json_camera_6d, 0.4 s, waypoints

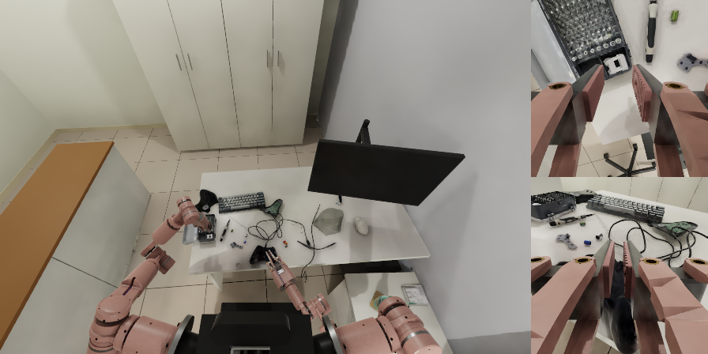R 18 390 1112, -43 -43 79, 87 -44 23, 8. L -315 279 1164, 5 54 84, 97 19 -17, 27. Camera 1205, -1 -64 -77
{"right": {"position": [0.018, 0.390, 1.112], "rotation": [-0.247, -0.790, -0.562, 0.869, -0.437, 0.232], "gripper": 0.008}, "left": {"position": [-0.315, 0.279, 1.164], "rotation": [0.252, -0.821, 0.513, 0.967, 0.189, -0.173], "gripper": 0.027}}

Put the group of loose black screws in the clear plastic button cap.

{"right": {"position": [0.070, 0.345, 1.129], "rotation": [-0.708, -0.622, -0.335, 0.612, -0.777, 0.147], "gripper": 0.016}, "left": {"position": [-0.314, 0.278, 1.164], "rotation": [0.249, -0.816, 0.521, 0.968, 0.185, -0.172], "gripper": 0.028}}
